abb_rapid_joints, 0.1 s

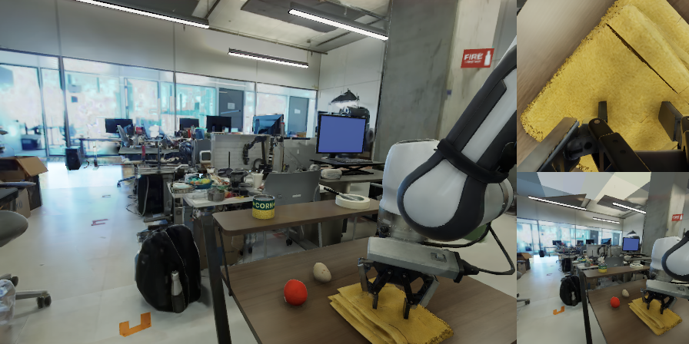R joints 14 46 -4 -113 3 160 54, 579 96 27, 1 -1 -100, 72 69 0, 53. Camera 272 541 385, 90 -40 -18, -40 -92 4
MoveAbsJ [13.9,46.1,-4.3,-113.2,3.1,160.0,54.2], vmax, fine, tool0;
g_MoveTo 52.6;

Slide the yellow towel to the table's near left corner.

MoveAbsJ [17.7,44.9,-3.6,-116.3,4.4,161.3,58.3], vmax, fine, tool0;
g_MoveTo 52.1;
